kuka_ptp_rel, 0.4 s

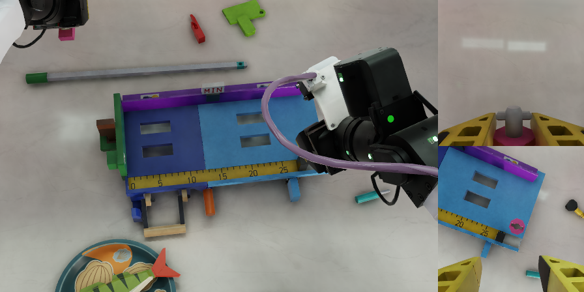R joints 25 78 71 -52 5 -7, 316 -181 196, 49 14 -86, 47 -87 13, 43. L joints -8 140 128 -45 3 -10, 600 215 88, 52 -12 -84, -1 -99 14, 26. Camera 3 2 859, 40 -5 -91, -3 -100 4

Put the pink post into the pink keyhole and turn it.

R: PTP_REL {A1 14.14, A2 5.13, A3 6.33, A4 -2.00, A5 12.20, A6 3.35}
R: GRIP(44.1)
L: PTP_REL {A1 -2.22, A2 -7.01, A3 -8.03, A4 -1.37, A5 6.46, A6 -8.36}
L: GRIP(0.0)
